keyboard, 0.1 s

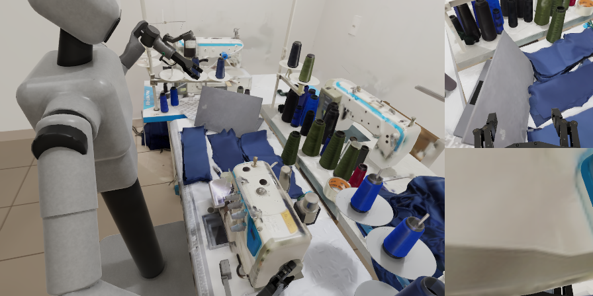R 181 677 290, 79 -12 61, -13 -99 -3, 72. L -109 476 1088, 80 59 -14, -14 -4 -99, 72. Camera 786, 0 65 76, 100 0 0

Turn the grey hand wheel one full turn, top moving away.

R> f1
